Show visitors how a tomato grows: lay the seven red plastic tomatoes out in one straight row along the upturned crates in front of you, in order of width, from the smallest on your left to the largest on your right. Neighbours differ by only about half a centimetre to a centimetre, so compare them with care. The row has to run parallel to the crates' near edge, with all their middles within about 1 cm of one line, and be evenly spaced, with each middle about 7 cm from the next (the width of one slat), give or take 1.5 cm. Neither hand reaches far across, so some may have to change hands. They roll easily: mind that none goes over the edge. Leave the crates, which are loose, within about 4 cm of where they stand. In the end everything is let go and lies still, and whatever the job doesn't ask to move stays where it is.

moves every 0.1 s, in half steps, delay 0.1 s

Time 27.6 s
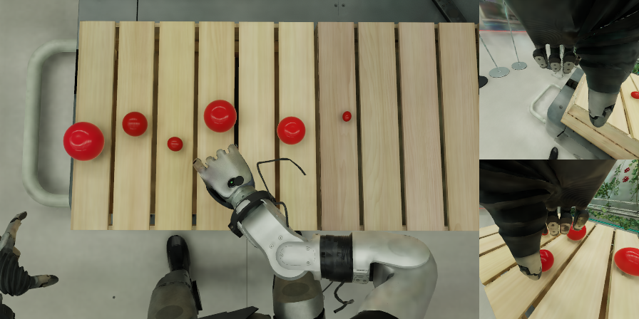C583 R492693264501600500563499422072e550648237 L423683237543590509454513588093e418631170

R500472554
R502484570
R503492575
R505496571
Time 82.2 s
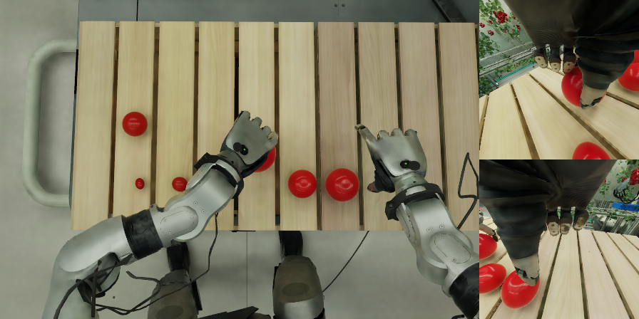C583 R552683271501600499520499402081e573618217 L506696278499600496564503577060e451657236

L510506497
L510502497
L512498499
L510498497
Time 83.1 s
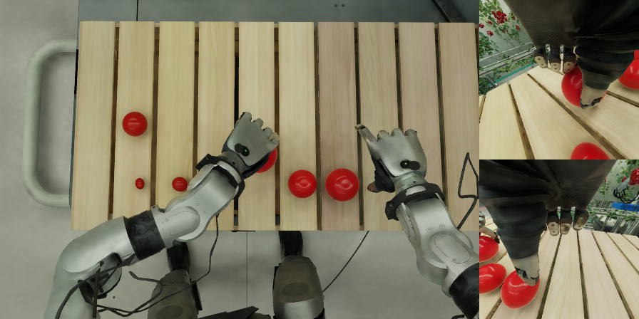C583 R552683271501600499520499402082e573618217 L506697278500600497565503576060e451658236

L503498500
hold
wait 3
R470502502500494500500 L501498502500500500517
R441504504500488500500 L500498500500500500517
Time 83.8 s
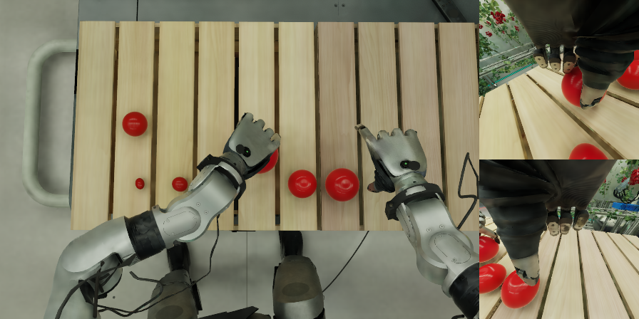C583 R551683271501600499520499402082e572619217 L507697278500600497566502575060e451658236

R421508504500482500500 L500498500500500500515
R427510499499482498500 L496472498
R436508497500484497500 L492446499
R439508498500486497500 L474438499500492497500
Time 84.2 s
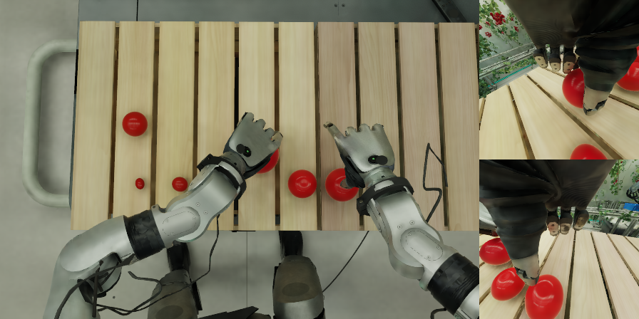C583 R539684272500600499529499404082e572625220 L506695278499600497566503575072e450657236

R437506499500486497500 L456448495499486498500
R446504500502486499500 L438464493499480498500
R453504500500488500500 L426472494500476497500
R457504499500488500500 L424478494502476496500
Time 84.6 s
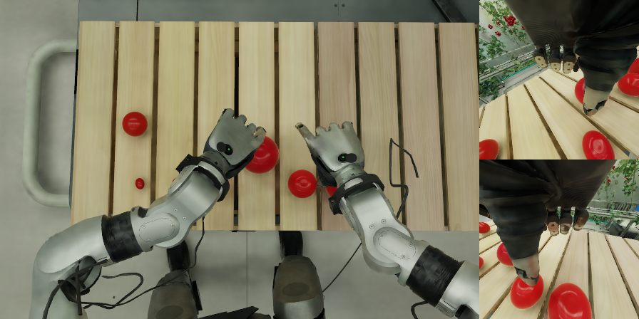C583 R530685273500600499536499407082e570630223 L498687277499600496560503580072e444655236

R467502499500492500500 L448482496503484498500
R470502500502492499500 L450486497502484499500
R463500500502490499500 L438492496502480499500
R454500501503488500500 L418494496502474499500
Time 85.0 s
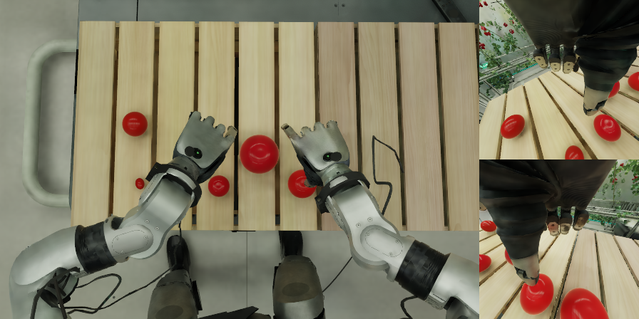C583 R525686273501600498539498408082e568633226 L487685276500600497551503586072e436655233

R467500499502492499500 L443494497502482499500
R467500499502492499500 L446492497502484499500
R464498502503490500500 L433496497502480499500
R455498503501488502500 L420498496502476499500
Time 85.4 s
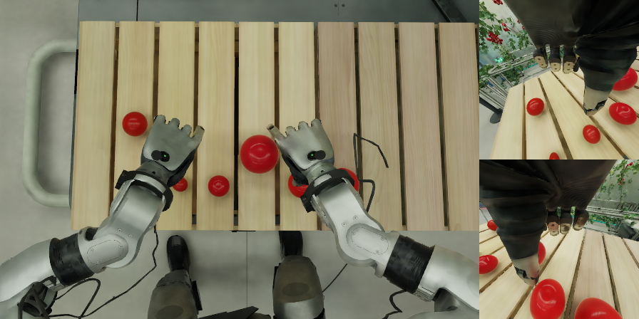C583 R519686273501600498543498410082e566636228 L475684275500600497540503592072e429654228

R468500501501492502500 L443496497500482497500
R473500500502492499500 L453494497500486497500
R476500501503494500500 L456496498500486497500
R472498503503492500500 L456498498502486499500
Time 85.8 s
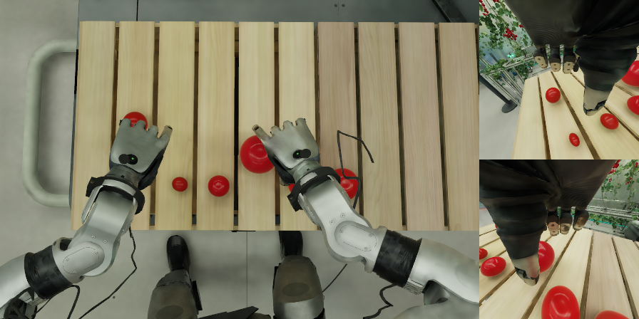C583 R514687273501600498547498412082e564638231 L465684274501600497530503595072e423653223

R477498502503494500500 L464498499502488499500
R478496501503494500500 L469498498500490500500
R481496501 L473500497500492500500
R484496502 L476500498500492500500
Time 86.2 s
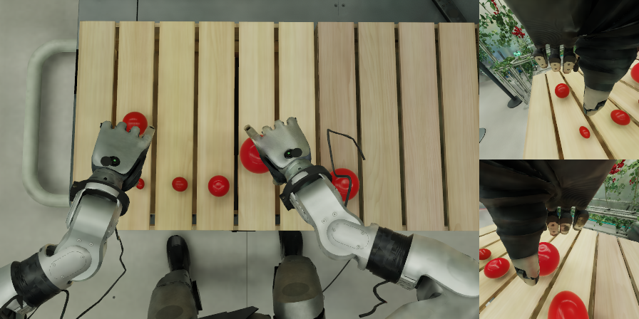C583 R512687273501600498549498413082e562639232 L460684274501600498525502597072e421652220

R484494502 L479500498500494500500
R486494501 L480500500500494500500
R484494502503494500500 L482502499
R483494500503494500500 L482502499500494500500
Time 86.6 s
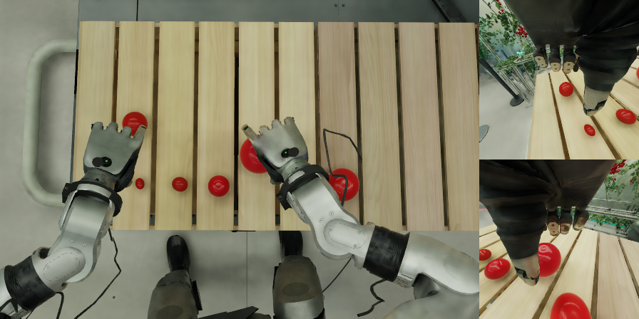C583 R511687273501600498549498413082e562639233 L457684274502600498522502597072e420651218

R483494500503494500500 L483502497
R487496499 L486500498
R488494501 L489500498
R488494501 L492500499
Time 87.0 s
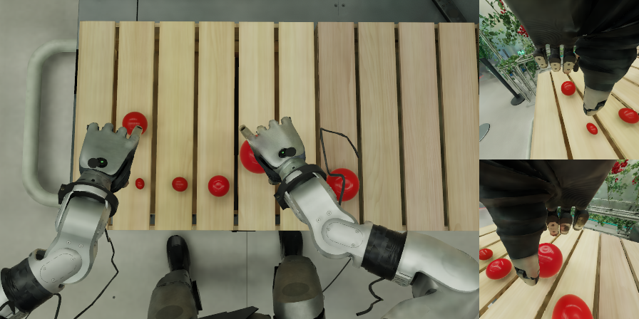C583 R510687273502600498550497413082e561640233 L456684274502600498521501598072e419651217

R488494501 L492502499
R493494500 L492502499
R494496499 L494502499
R494498499
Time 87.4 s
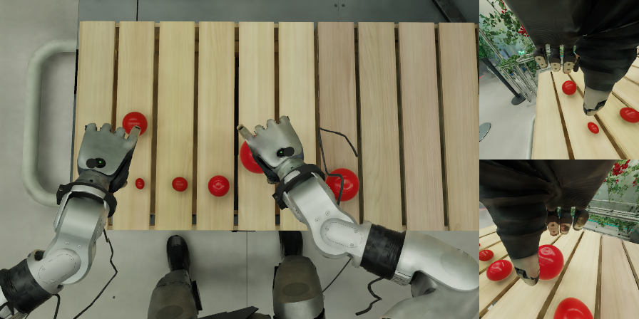C583 R509687274502600499551498414082e561640233 L455684274502600498521502598072e419650217

hold
hold
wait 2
R502514503
R505526504
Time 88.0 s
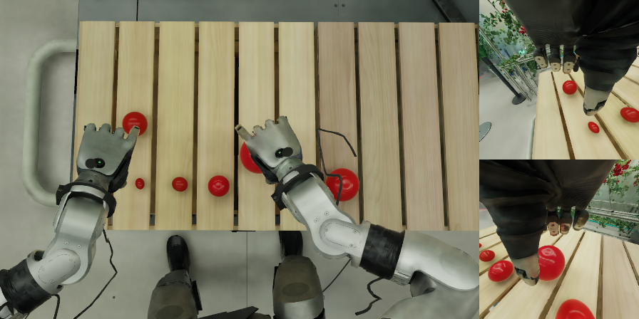C583 R509687274501600499551499414082e561640234 L455684274502600498520502598072e419650217

R508532507
R508530504
R507526502
R507524500
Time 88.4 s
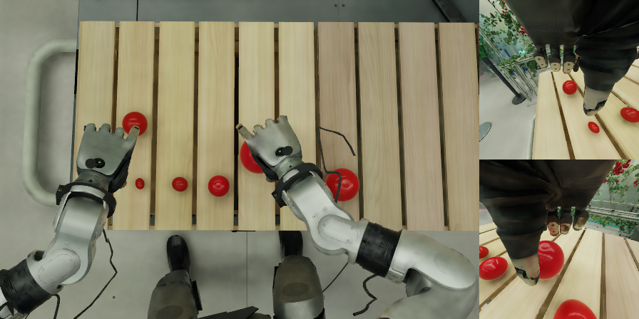C583 R509691275501600500551499414082e560642233 L455684274502600498520502598072e419650217

R507522500
R506520501
R506520501
R504516499
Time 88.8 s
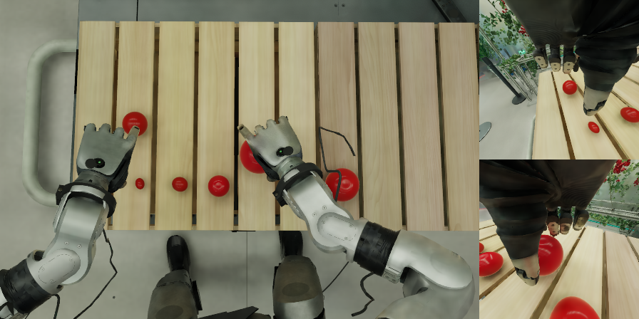C583 R510694275501600500552499414082e559643233 L455684274502600498520502598072e419650217

R504510499
R503506498
R503506498
R503506498
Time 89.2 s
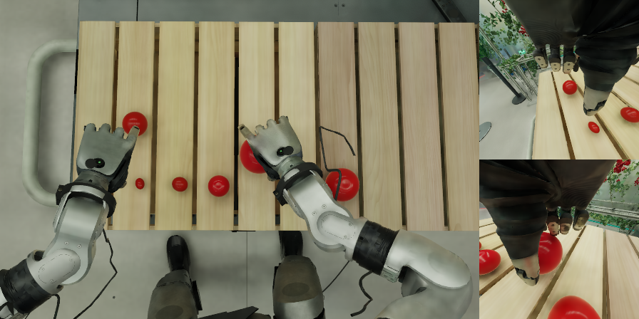C583 R510695275501600500552499414082e559643233 L455684274502600498520502598072e419650217

R503504498
R500504497
hold
hold
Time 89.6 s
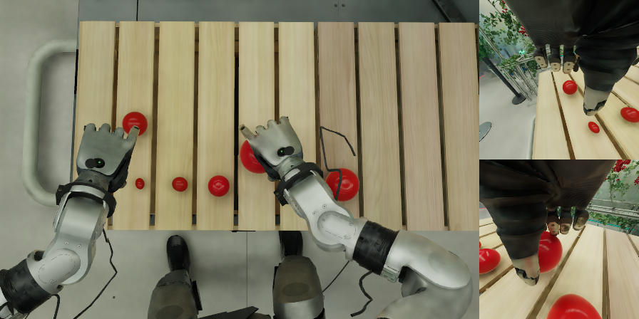C583 R510696275501600500551499414082e559643233 L455684274502600498520502598072e419650217

hold
hold
R502500499500500500460
R502500499500500500460
R500500500500500500460
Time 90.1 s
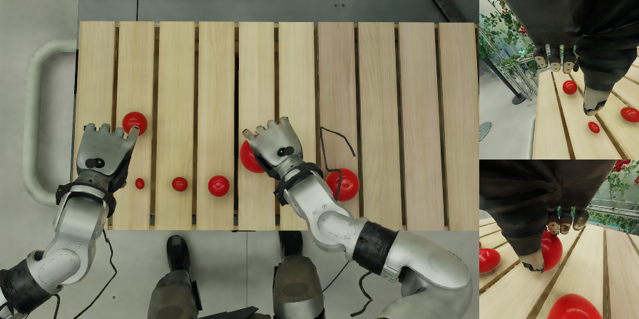C583 R510696275501600500551499414059e559643233 L455684274502600498520502598072e419650217

R500500500500500500460
R500500500500500500460
R500500500500500500460
hold
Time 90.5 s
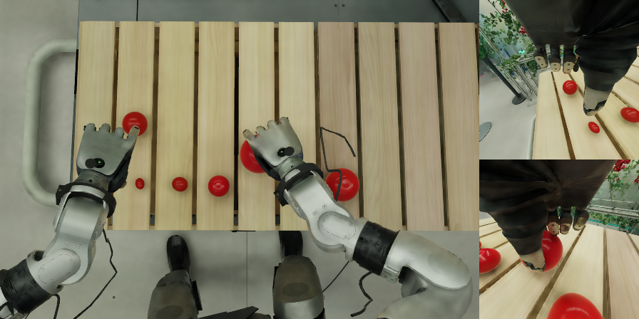C583 R510696275501600500551499414058e560643233 L455684274502600498520502598072e419650217

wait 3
R506466498
R510432497
R525420494501506502490
R535426490501510504490
R554444485501514504490
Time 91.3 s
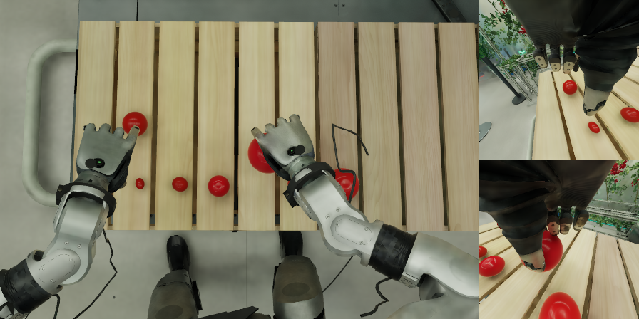C583 R515687274503600499549497413058e564637231 L455684274502600498520502598072e419650217

R559454486504516505490
R555464490504514505490
R555472490504514505490
R562478489505514504490
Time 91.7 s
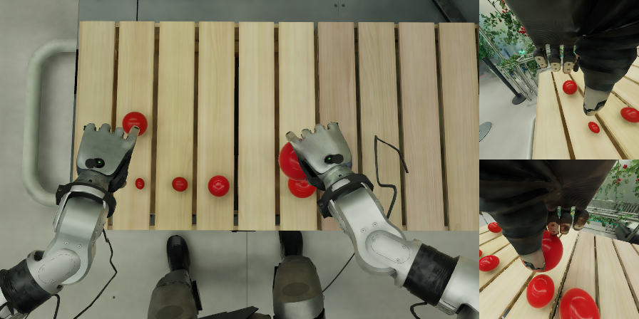C583 R527681270502600497540496408058e570627224 L455684274502600498520502598072e419650217

R565482490505514504490
R566484492505514504490
R568490492505516504490
R570494494505518504490
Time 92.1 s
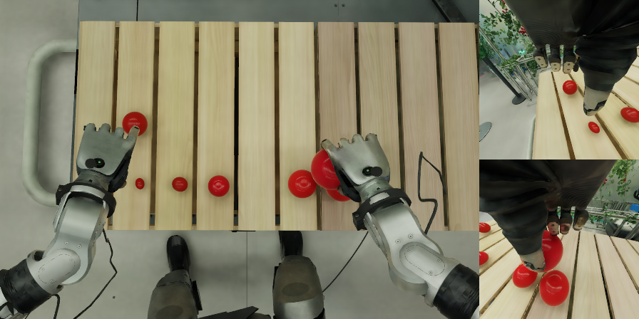C583 R539679267502600497531496405058e572618218 L455684274502600498520502598072e419650217

R571500495505518504490
R574506493507518502490
R574510493506516501490
R570522494504514499490
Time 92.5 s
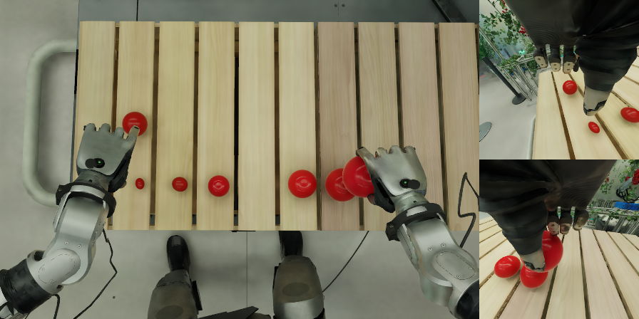C583 R552681264500600498521498402058e572612215 L455684274502600498520502598072e419650217

R561530495503514500490
R551534492502512499490
R537534493499506496490
R525534494
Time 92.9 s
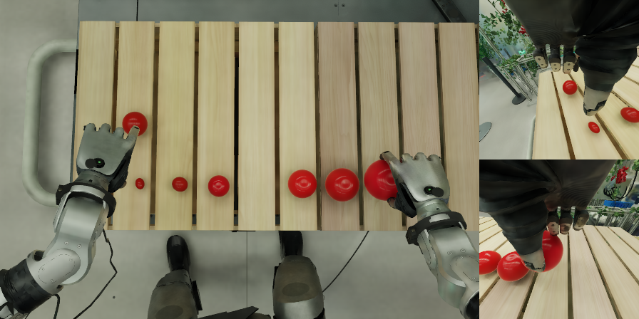C583 R560685263499600500513500401058e573615213 L455684274502600498520502598072e419650217

R518534494
R517530493
R516524495
R515520494
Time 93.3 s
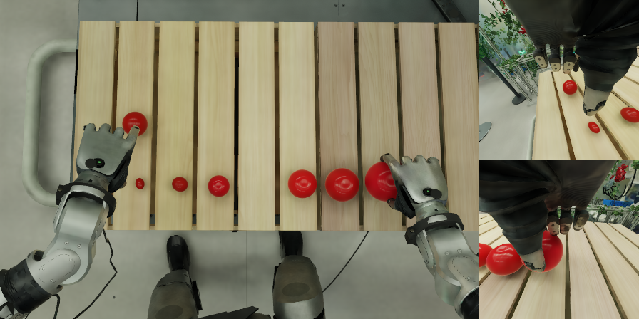C583 R561691263499600500513500401058e573620212 L455684274502600498520502598072e419650217

R514518495
R511518495
R509518496
R509516496
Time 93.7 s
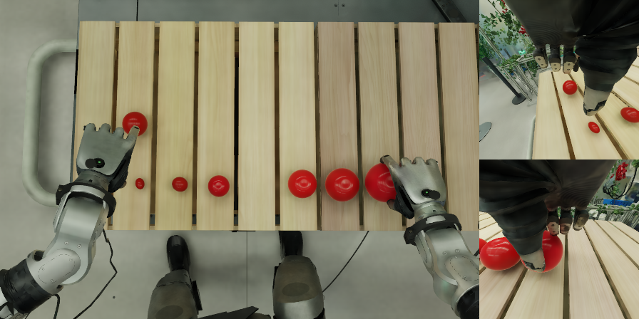C583 R562694262499600500513500401058e573623212 L455684274502600498520502598072e419650217

R510510497
R509504498
R508502497
R508502497
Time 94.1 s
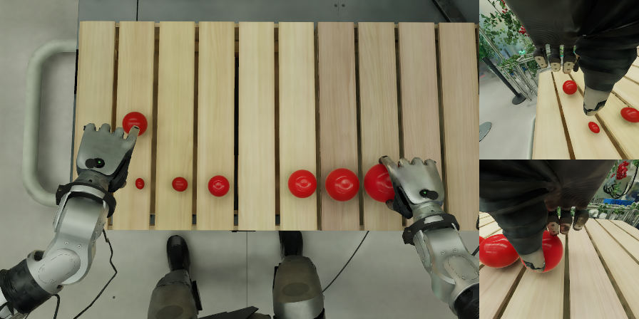C583 R562695262499600499513500401058e573624212 L455684274502600498520502598072e419650217

R508502497
R508502497
R508502497
R506502498
R503500498
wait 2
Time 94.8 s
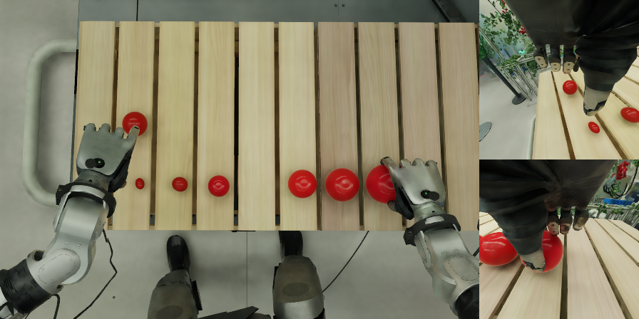C583 R563695262500600499513499401058e573624212 L455684274502600498520502598072e419650217

hold
hold
R501498502501502502538 L502506516498500501487
R500498503501502502538 L505514534498500501487
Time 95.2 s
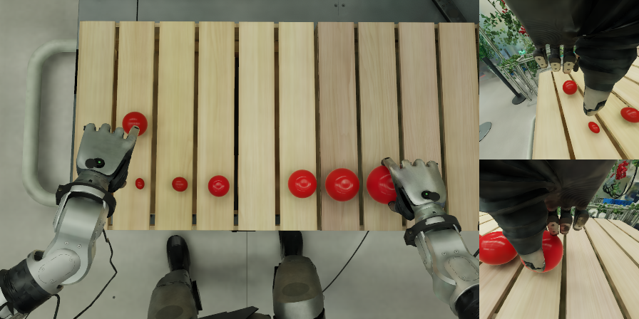C583 R563695262501600499513499401059e573623212 L455684274502600498520502598070e419651217

R500468500500502500529 L506522542498500501495
R502442499500502500506 L507526540
R497446500 L503518528
R495460504502504506500 L504516529
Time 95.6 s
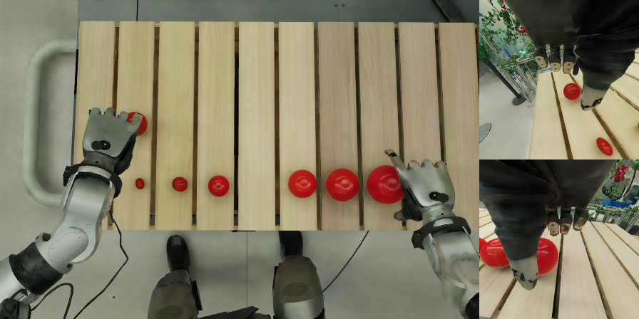C583 R565689261503600498513498401089e573618212 L455687281501600498519502598062e422652221

R502468499502504506500 L508518534
R503478498 L507514527
R503486498504504505500 L504512519
R506488495502506503500 L506510518
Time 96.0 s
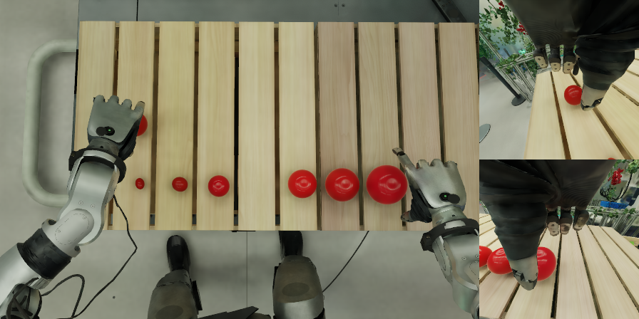C583 R565684260502600499511499401089e572611213 L456690286500600498519502598062e425653225

R516492488501508502500 L509508518
R515496489501508502500 L505506514
R515498489501506504500 L504502509
R514498492 L508500507
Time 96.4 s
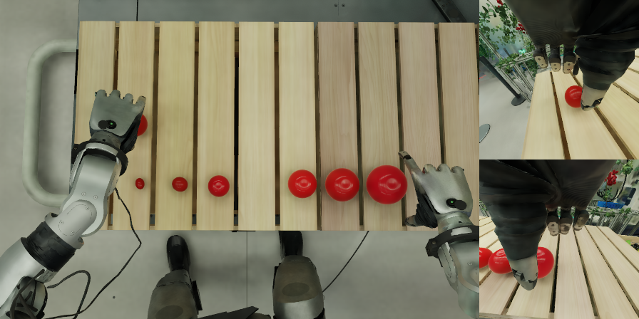C583 R567683259501600499509499400089e572608214 L456692288500600497519502598062e427653226

R514500492501506502500 L509500506
R514500492500506500500 L509500506
R514502492500506500500 L508498507
R514502492 L508498507
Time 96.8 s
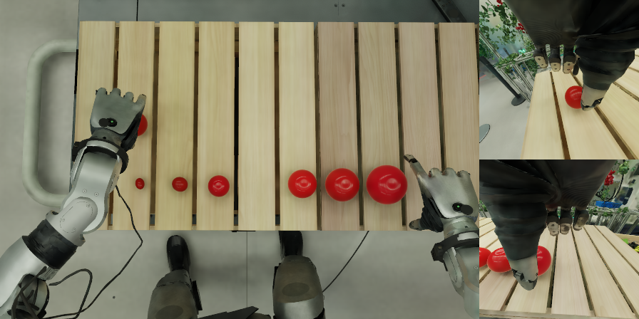C583 R569683257501600500507500400089e572608214 L456692289500600497519503598062e427653227

R514502492 L509498506
R510502493 L508498504
R506502495 L507498502
R506502495 L508496501
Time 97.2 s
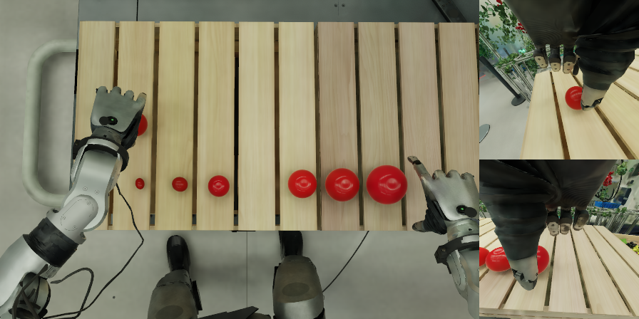C583 R570682257500600500507500400089e571607214 L456692290500600497519503598062e427653227

R505502496 L508496501
R505502496 L506498501
R505502496 L504498499
R503502498 L503500500
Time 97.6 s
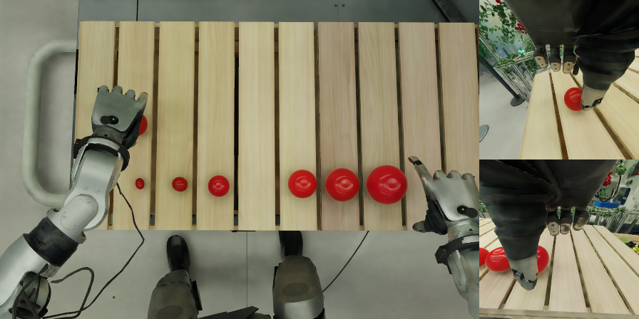C583 R570683257500600500506500400089e571607214 L456692290501600497519502598062e428653227

hold
hold
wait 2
L496514501
L493524500
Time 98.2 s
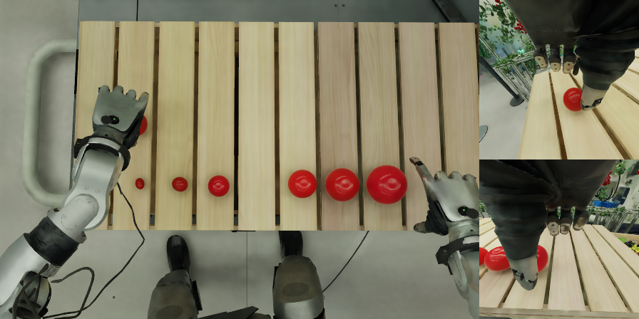C583 R571683256500600500505500400089e571607213 L457692290501600497520502598062e428653227

L491530502
L492528499
L492524499
L493520498
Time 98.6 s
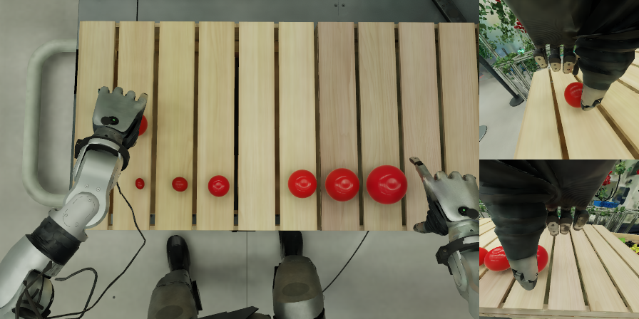C583 R570683256500600500505500400089e571607213 L455696291501600498520502598062e428654227

L496518498
L496516498
L496516498
L496516498
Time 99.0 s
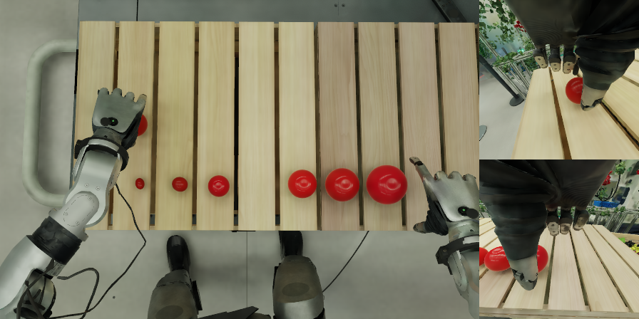C583 R570683256500600500505500400089e571607213 L455698291501600498520502598062e429655227

L498514497
L499510496
L499508496
L499506496
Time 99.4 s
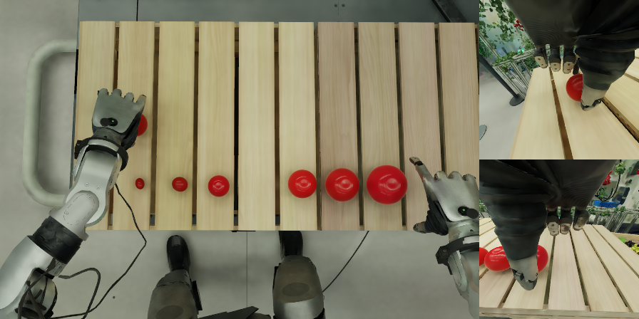C583 R570683256500600500505500400089e571607213 L454700291501600498520502598062e429655227

L500506497
L502506496
L500504497
hold
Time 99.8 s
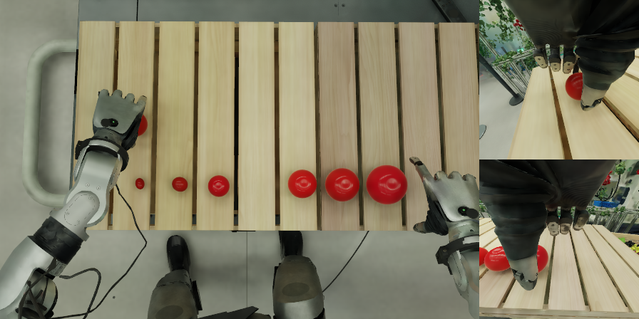C583 R570683256500600500505500400089e571607213 L454700291501600497520502598062e429656226

hold
hold
L500500500502500499460
L500500500502500499460
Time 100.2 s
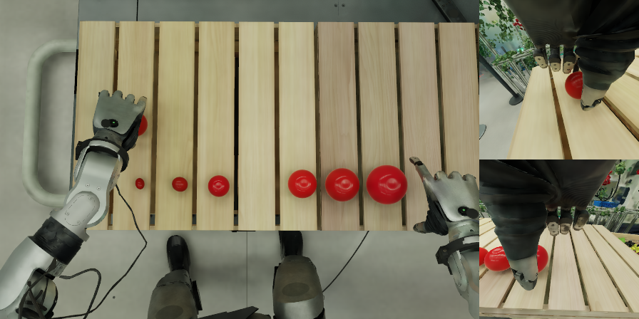C583 R570683256500600500505500400089e571607213 L454700290501600497520502598052e429656226

L500498500500500500461
L498498501500500500461
L497498500500500500461
hold
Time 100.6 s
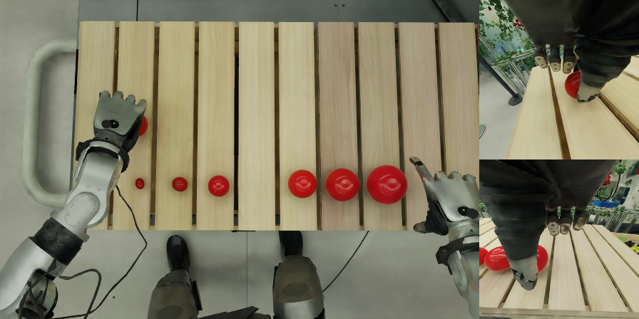C583 R570683256500600500505500400089e571607213 L455701290501600498520502598042e429656226

hold
hold
hold
L503482500
L506464498
